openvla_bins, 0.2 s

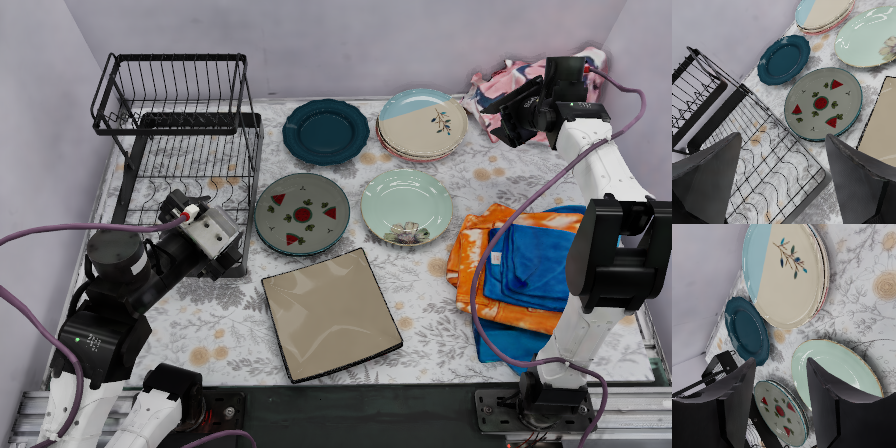R 305 -204 1002, -15 -28 95, 50 80 32, 40. L -169 -9 764, 56 -61 56, 68 73 10, 68. Camera 964, -2 -52 -86

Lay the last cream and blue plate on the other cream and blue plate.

done
